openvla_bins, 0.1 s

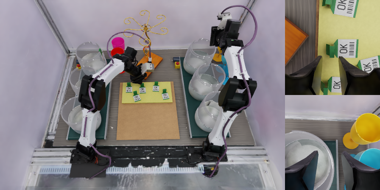R 414 -315 980, 5 -53 84, 99 -6 -10, 42. L -9 -90 1060, 63 32 71, 8 88 -47, 27. Camera 955, -2 -49 -87

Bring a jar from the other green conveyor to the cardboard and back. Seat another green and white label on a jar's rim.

129 131 133 125 127 128 117 129 129 131 126 128 129 76
